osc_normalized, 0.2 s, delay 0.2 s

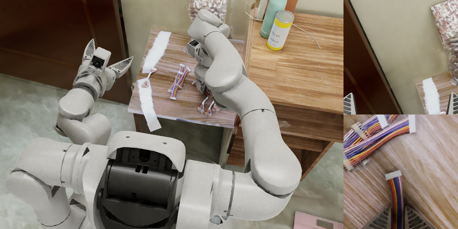R 591 -64 17, 1 1 -100, 75 -66 0, 14. L 467 232 313, 93 1 -37, -11 -95 -30, 119. Camera -240 -88 1174, 51 9 -85, 18 -98 0

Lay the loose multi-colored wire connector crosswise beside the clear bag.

[0.002, 0.001, 0.090, 0.000, 0.000, 0.000, 0.92, 0.000, 0.000, 0.000, 0.000, 0.000, 0.000, -0.98]
